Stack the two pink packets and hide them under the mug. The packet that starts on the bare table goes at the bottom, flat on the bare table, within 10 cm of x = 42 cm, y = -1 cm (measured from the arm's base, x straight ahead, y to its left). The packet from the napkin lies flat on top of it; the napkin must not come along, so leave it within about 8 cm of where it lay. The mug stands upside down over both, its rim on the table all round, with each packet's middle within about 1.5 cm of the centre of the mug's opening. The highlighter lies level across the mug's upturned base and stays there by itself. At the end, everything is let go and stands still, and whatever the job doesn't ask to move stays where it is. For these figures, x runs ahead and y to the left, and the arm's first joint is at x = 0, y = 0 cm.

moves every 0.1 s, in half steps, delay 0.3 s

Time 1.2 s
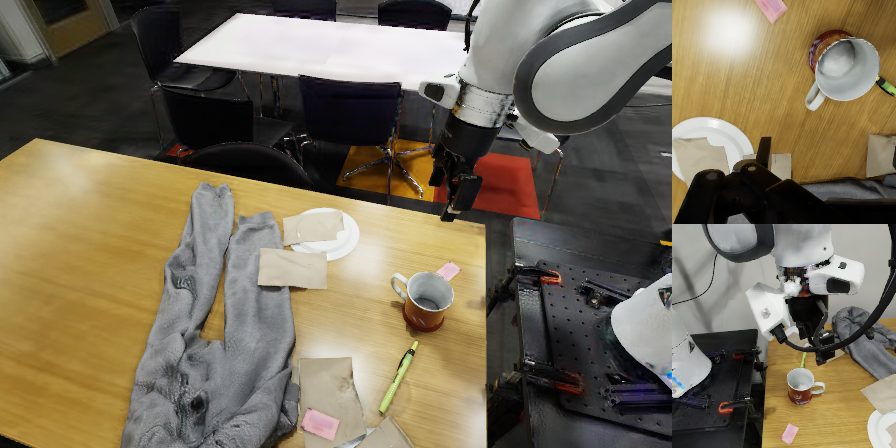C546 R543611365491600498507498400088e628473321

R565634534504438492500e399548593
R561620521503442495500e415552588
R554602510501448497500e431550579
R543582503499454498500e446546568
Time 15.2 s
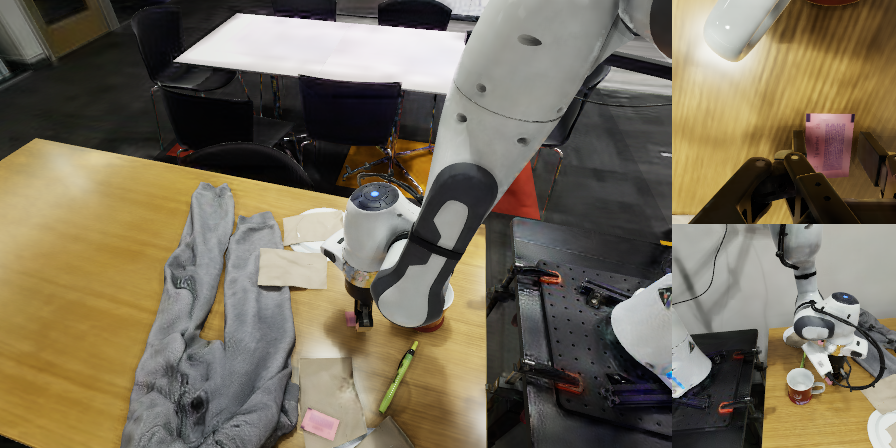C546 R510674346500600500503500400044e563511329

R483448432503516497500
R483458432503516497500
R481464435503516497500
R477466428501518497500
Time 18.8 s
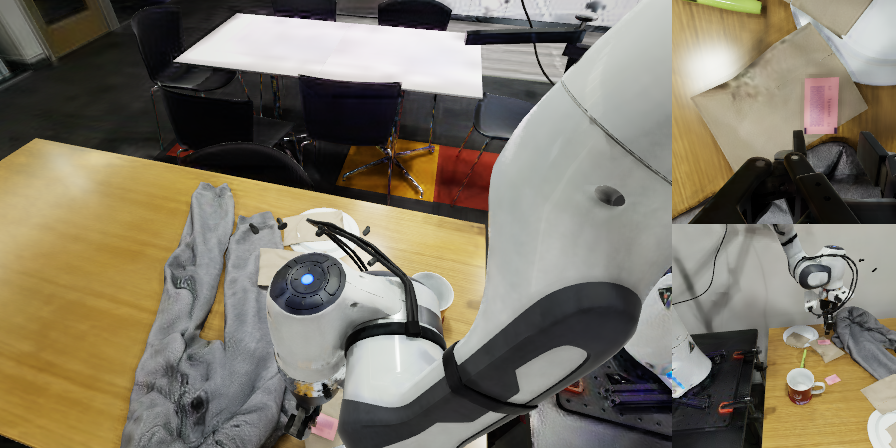C546 R490655296500600500460500408044e569506296

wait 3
R505528496500498500500
R506552492
R506562492500496500500
R499570492
R489566493499494504500
R486558494500494506500
R482550497498496507500
R482536497498496507500
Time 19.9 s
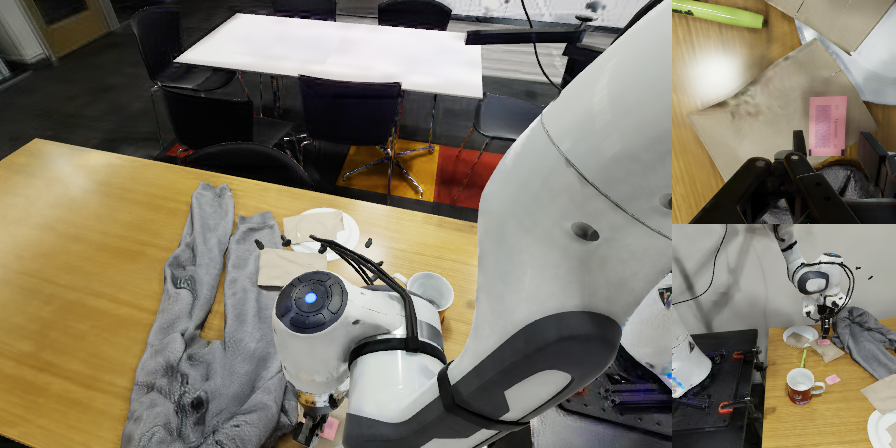C546 R493662295503600501461502408044e567510295

R483530499498496507500
R483526499498496507500
R485526499497496505500
R485524499497496505500
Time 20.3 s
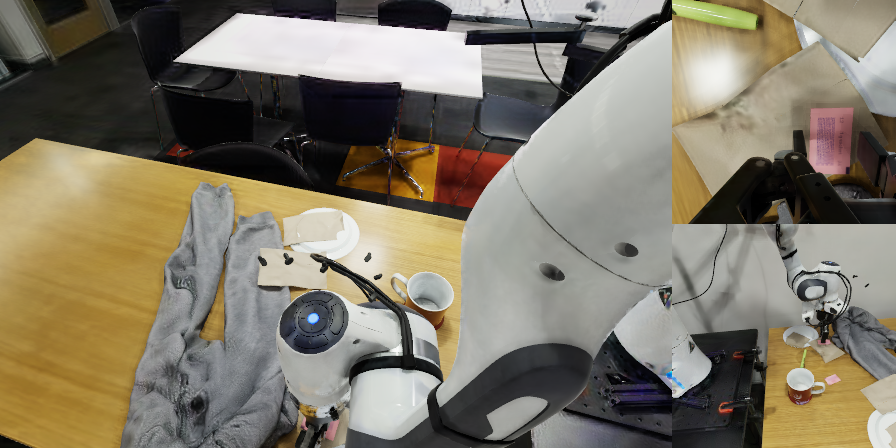C546 R493669295503600501461502408044e565514294

R485522499497496505500
R485522499495496506500
R485520499496496508500
R485518500496496508500
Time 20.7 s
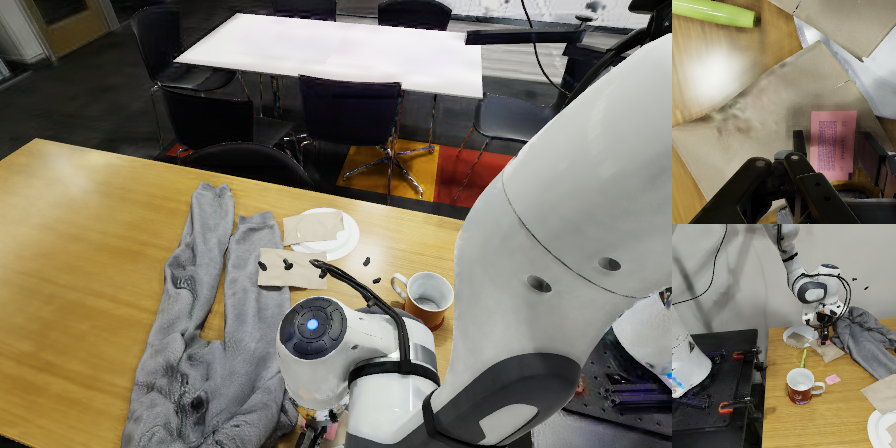C546 R493671295503600502461503408044e564516294

R487514500498496507500
R487512500497494505500
R487508498497494505500
R487508498497494505500
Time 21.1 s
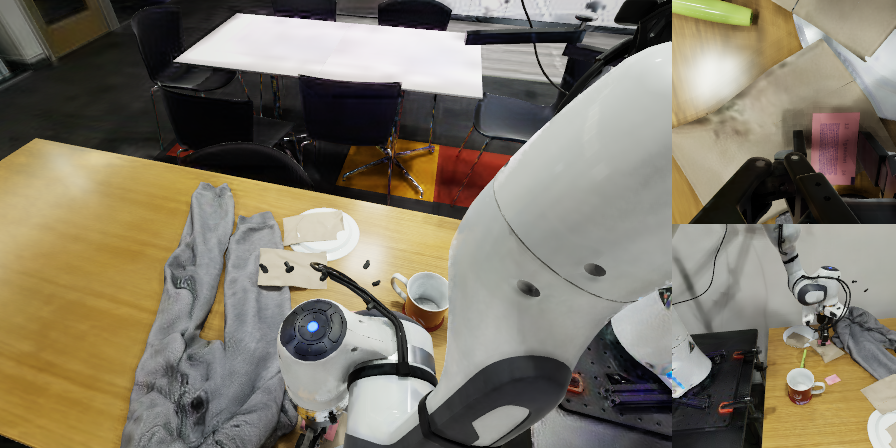C546 R493673295503600501461502408044e563517294

R489508497497496505500
R489508499497496505500
R494506502
R496504501
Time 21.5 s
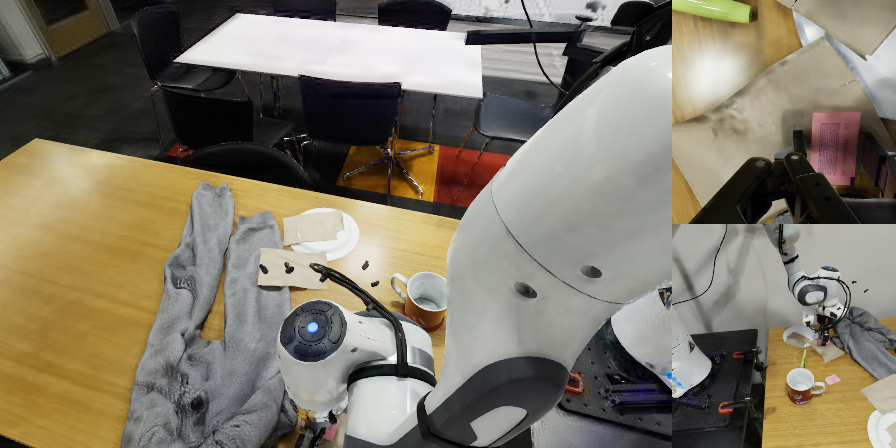C546 R492673295502600501462502408044e563518294

R496502501
hold
hold
hold
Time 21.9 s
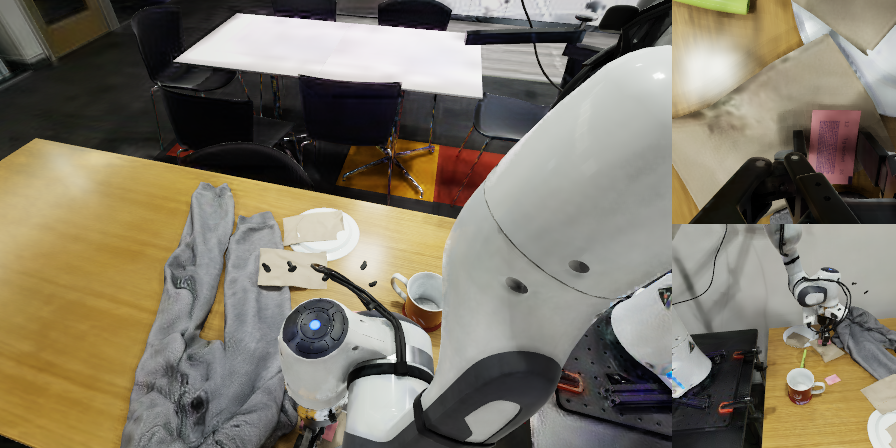C546 R491674295500600500463500407044e562518295

R500502500500500500460
R500502500500500500460
R500502500500500500460
R504504499501500497468
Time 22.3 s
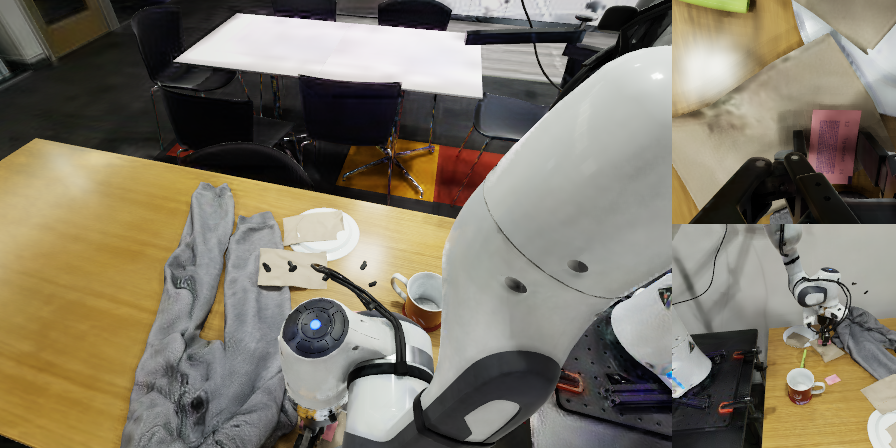C546 R491674295500600500463500407043e562518295

R504504499501500497468
R504504499501500497468
R504504499
R504504499
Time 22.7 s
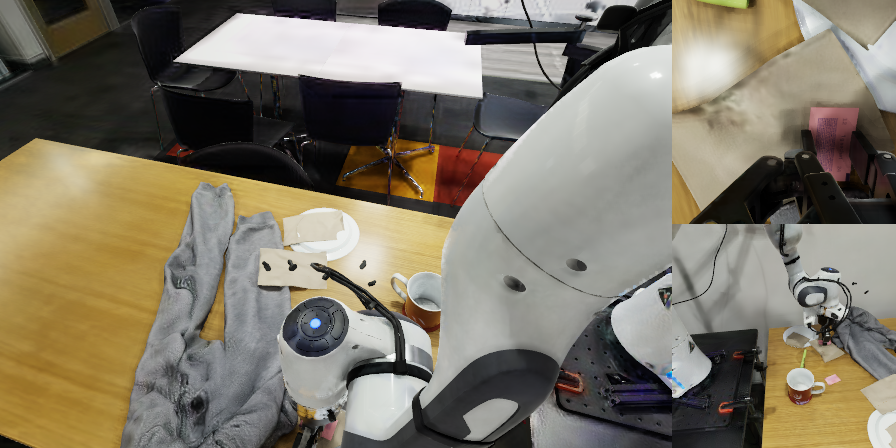C546 R491674295500600500463500407033e562518296

R504504499
R504504499
R509474510501496497490
R514446523501490497490
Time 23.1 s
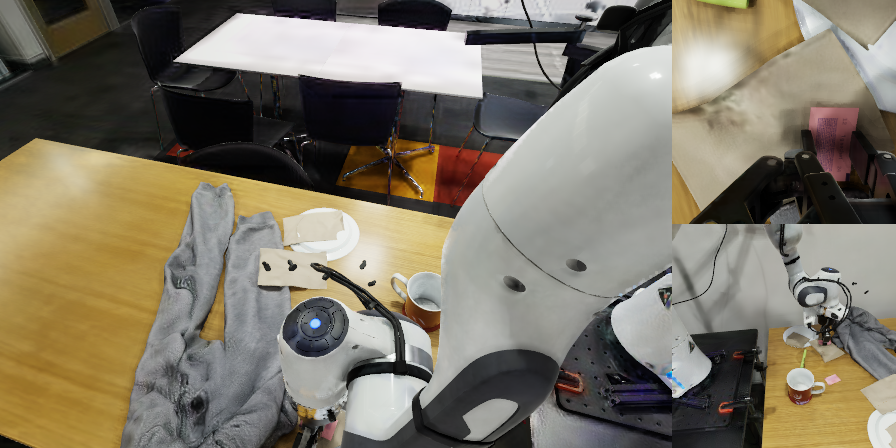C546 R491674295500600500463500407033e562518296

R524438549501484497490
R536432575501480497490
R550430591499480498490
R550438579499484498490
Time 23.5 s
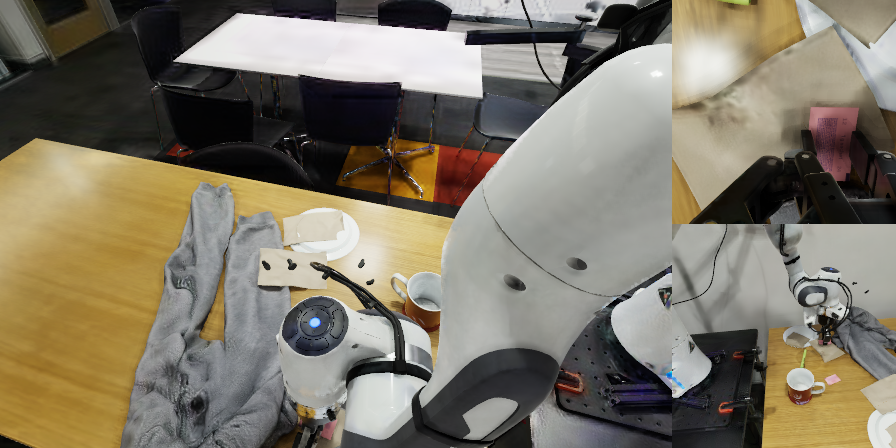C546 R490673296499600500465500406033e562518296

R553444580499482498490
R553452575500482500490
R557458581500480500490
R550462566500484500490
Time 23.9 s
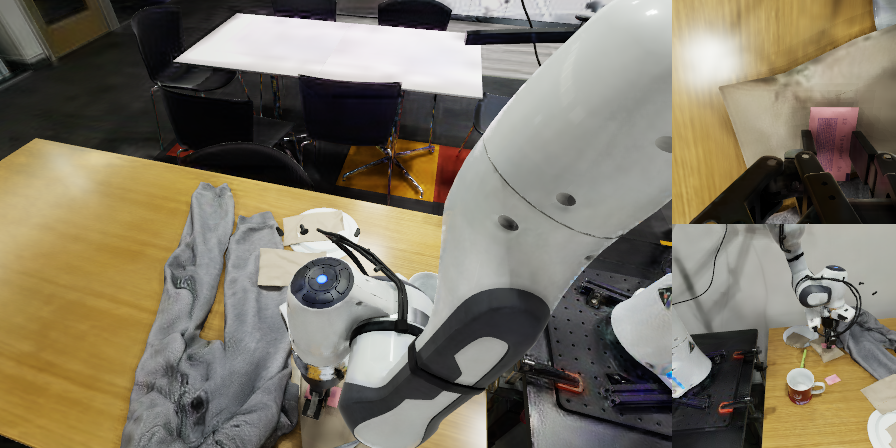C546 R493669308500600500473500404033e563513302

R549466568498482501490
R548468571498482501490
R551470580499480503490
R544470566499484503490
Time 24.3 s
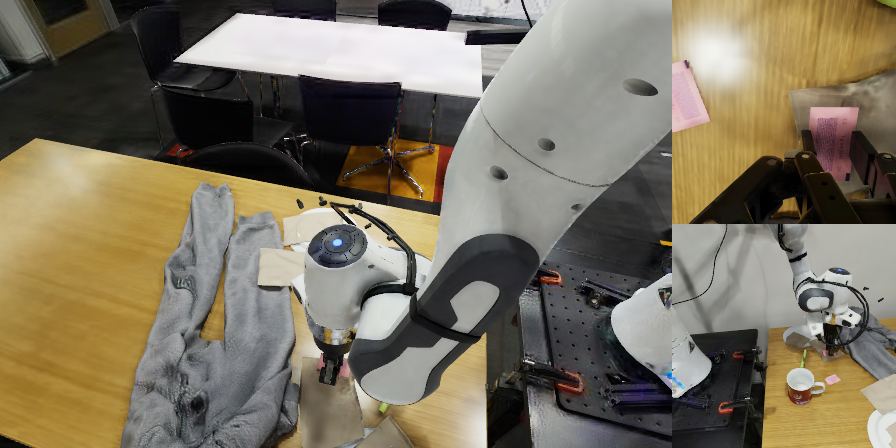C546 R498667319501600501480501402033e564510308

R545474568499482503490
R543478564501480502490
R543480562501480502490
R541480556500482500490
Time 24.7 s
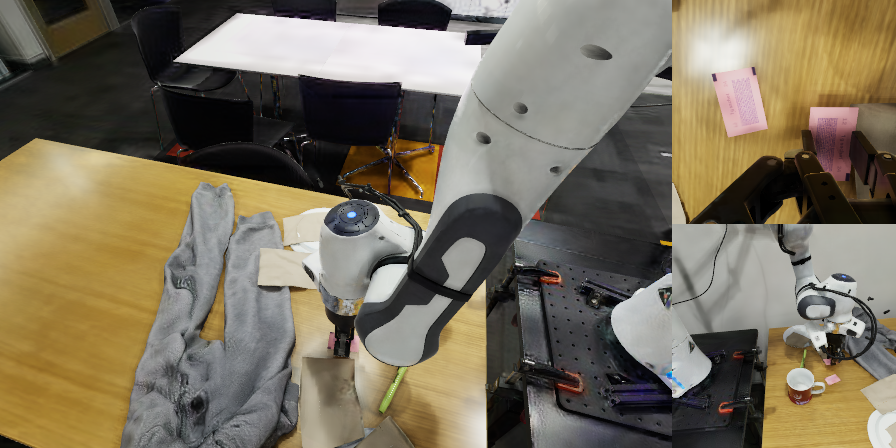C546 R502668331501600500488500401033e564509316

R530478537498488501490
R526482528499488503490
R521486521501488502490
R521490519501486502490
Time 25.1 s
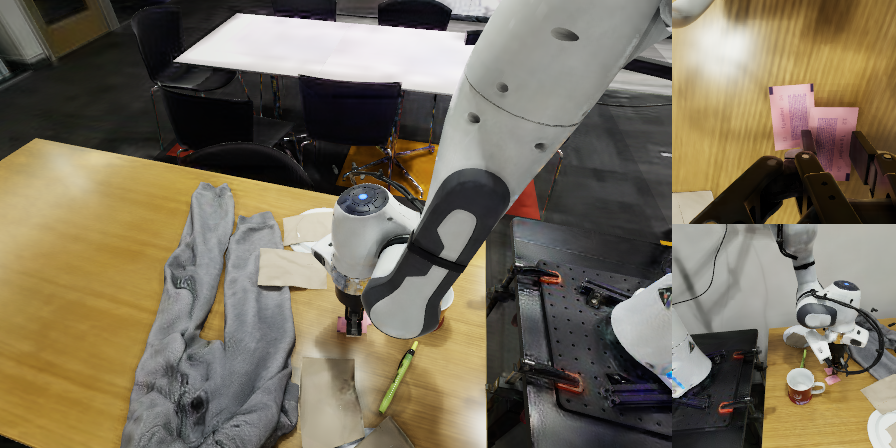C546 R507669341501600500495500400033e564509323

R521492519501488502490
R518494517501490502490
R517494514501492502490
R513496508501494502490
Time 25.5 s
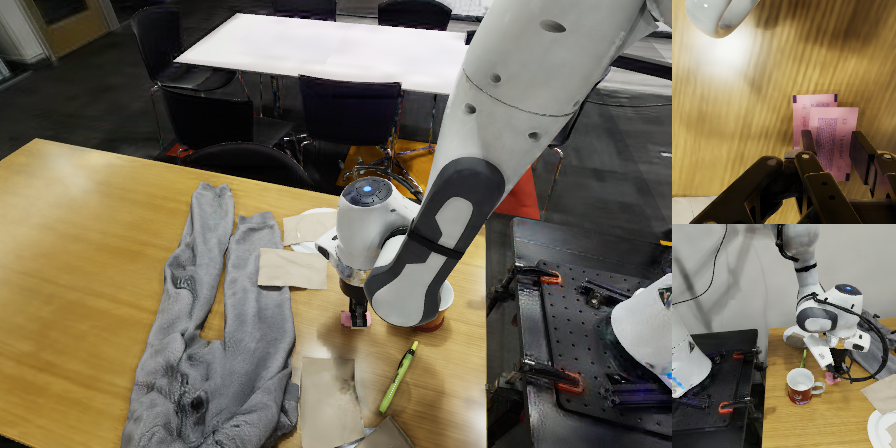C546 R509670344501600500500500400033e564509326

R512498505501494502490
R509500501
R507498502
R505494503
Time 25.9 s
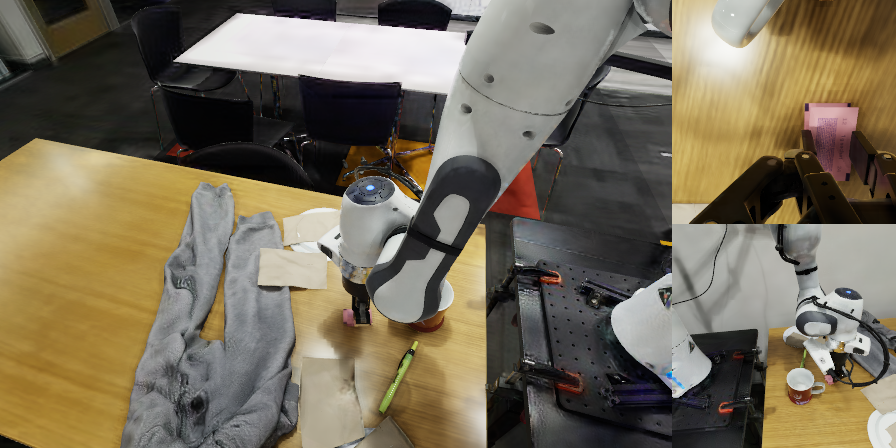C546 R510671346501600500502500400033e564510328

R503488503
R501486504
R501484504
R501484504
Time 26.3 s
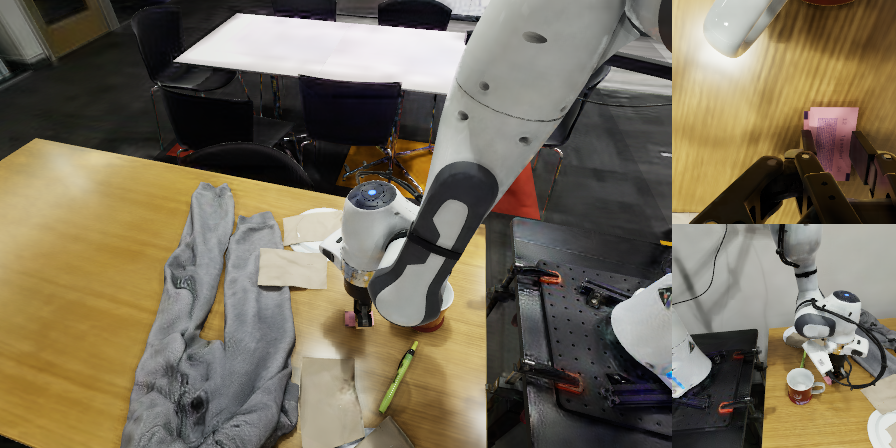C546 R511673346501600500503500400033e563511328

R504486501
R506486498
R505486496
R507490496
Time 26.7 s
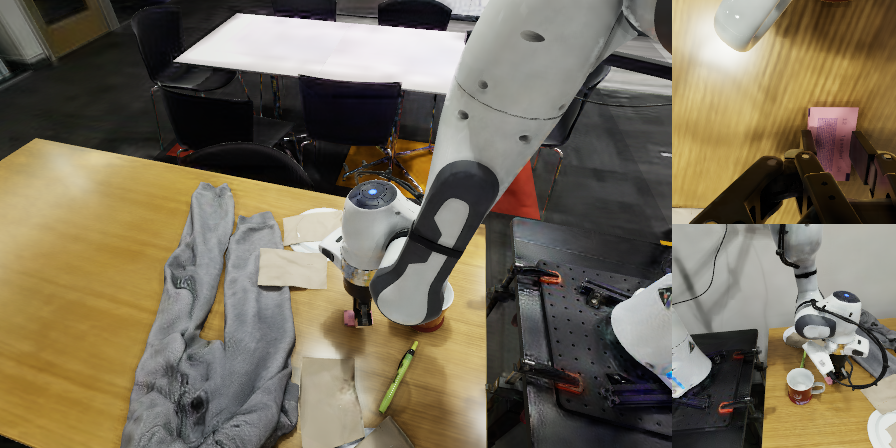C546 R510673347500600500505500400033e563511329

R506494498
R506498498
hold
hold
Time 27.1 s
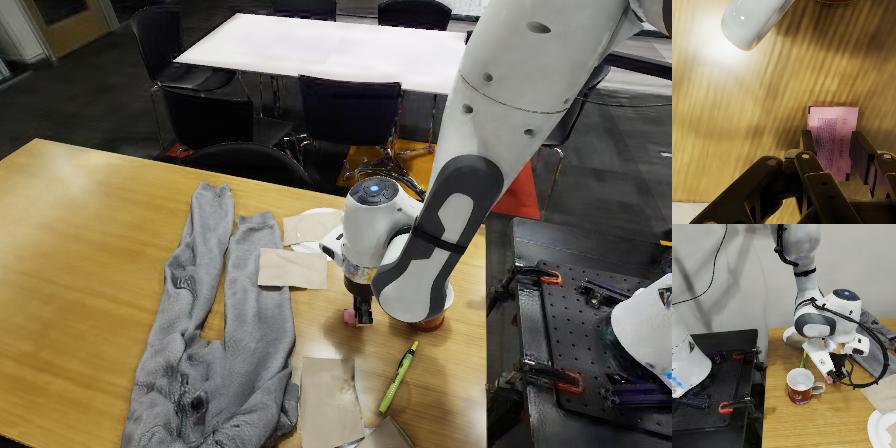C546 R510671346500600500505500400033e564510329

hold
hold
hold
R498502501500500500514
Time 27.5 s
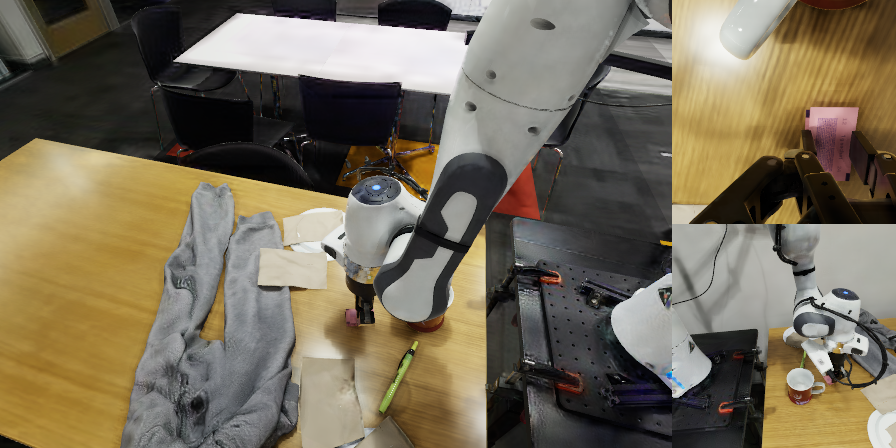C546 R511671346500600500505500400033e565509329

R498502501500500500512
R498500501500500500512
R498500501500500500506
R501474502498506494500
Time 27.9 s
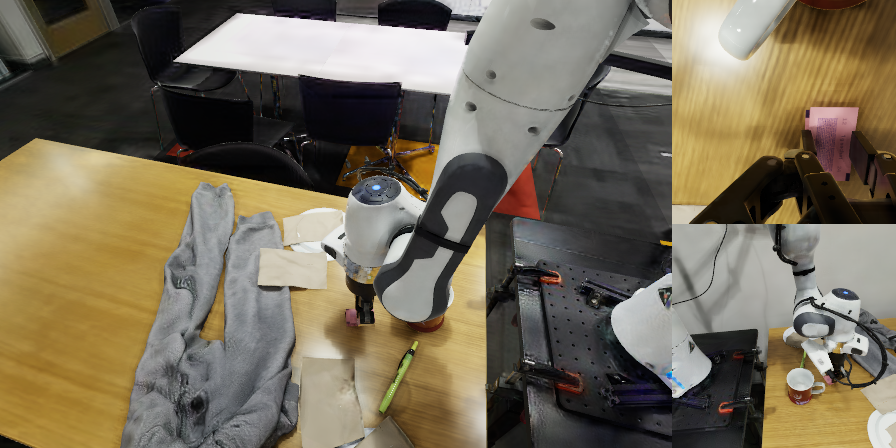C546 R511671346500600500504500400036e565509329

R503450503496510489500
R516426510495520477500
R524408516492526467500
R532406521490532463500
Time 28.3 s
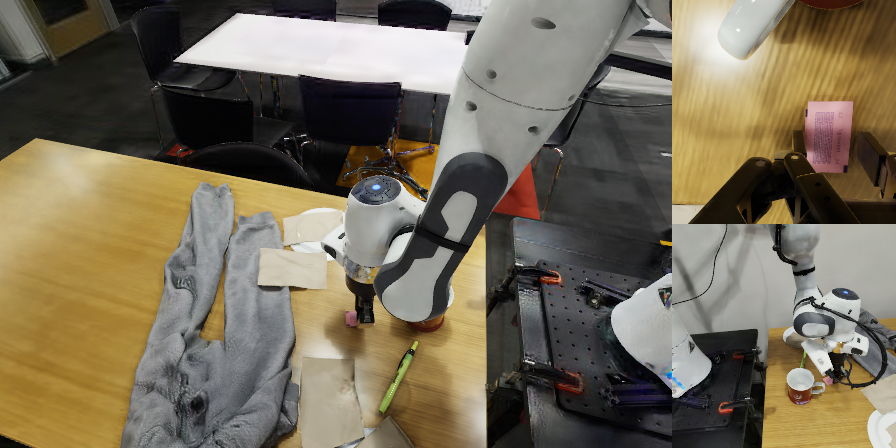C546 R511671346501600499503499400045e565508329

R536410522490534461500
R543424524489536459500
R546434525489534459500
R543444524489534459500
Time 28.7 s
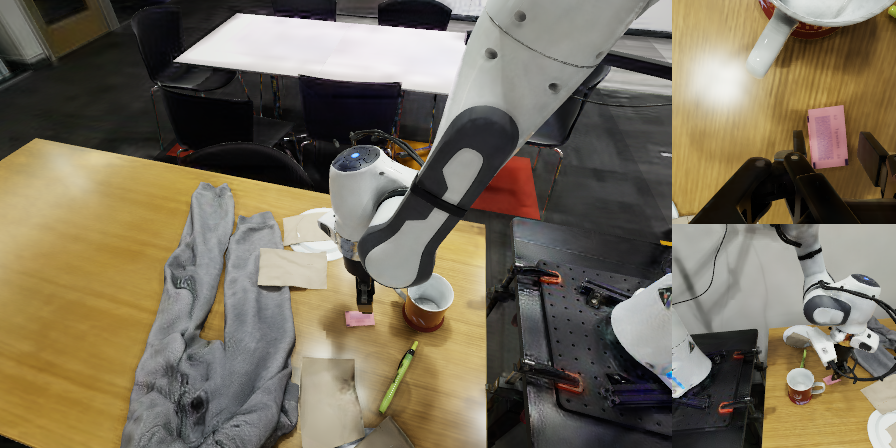C546 R515659349514599494489496401045e570502328

R541450525487534460500
R537454524487536458500
R535458525487536458500
R526468523487536460500
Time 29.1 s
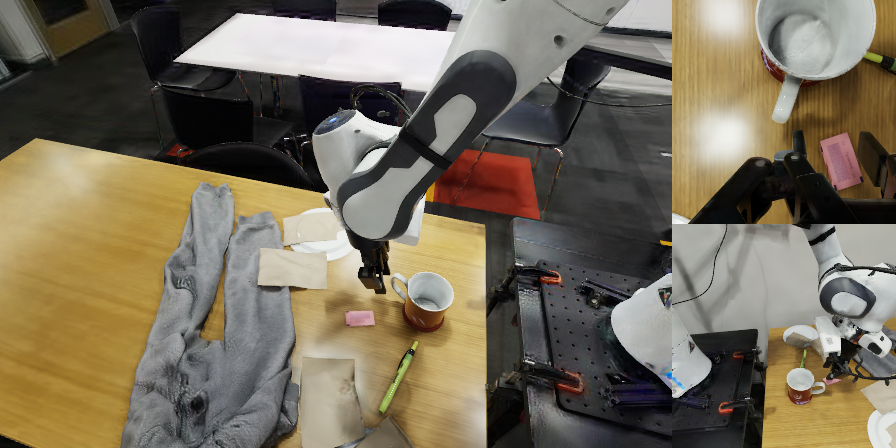C546 R523650353532594485470495405045e573498329

R519480519486534462500
R507492510488528468500
R496502501488524475500
R486506494491516484500
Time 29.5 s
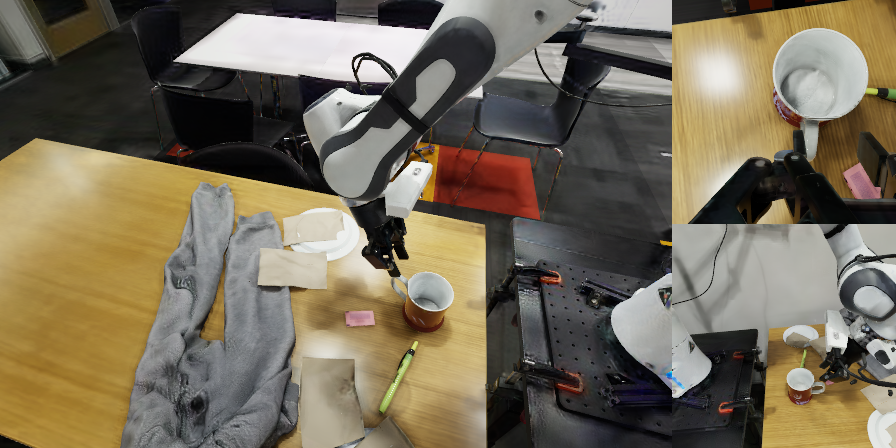C546 R530642357546585473453498412045e573499333

R482508489493510490500
R479506488492506496500
R481502487493504498500
R481502487493504498500
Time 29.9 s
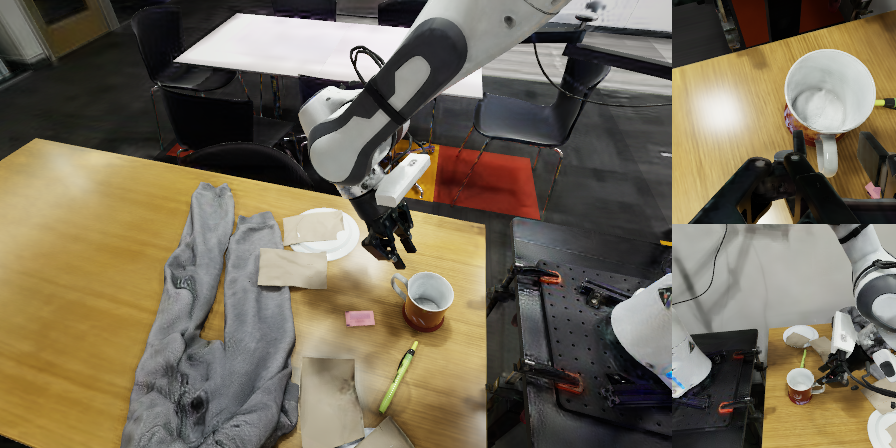C546 R533641360552578467444502417045e571503336

R483500486493504498500
R484502490494502500500
R490504495
R495504497
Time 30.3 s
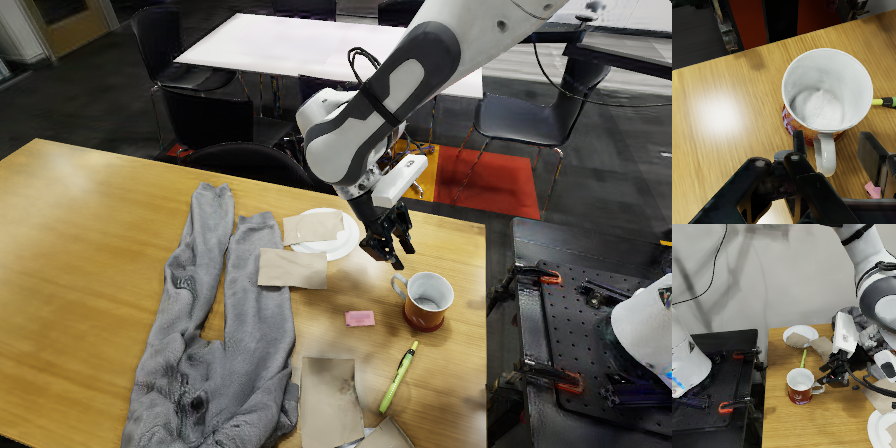C546 R532641359553578465443502418045e570504336

hold
hold
hold
hold
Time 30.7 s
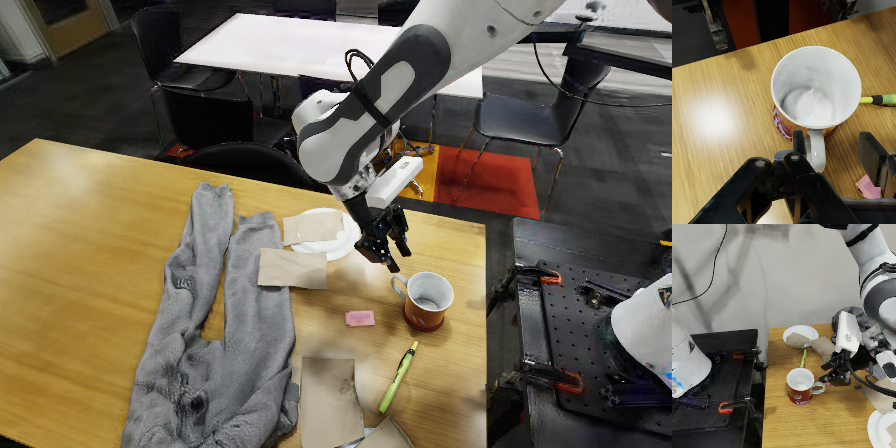C546 R530642358552577463442500419045e569506337

hold
hold
hold
hold
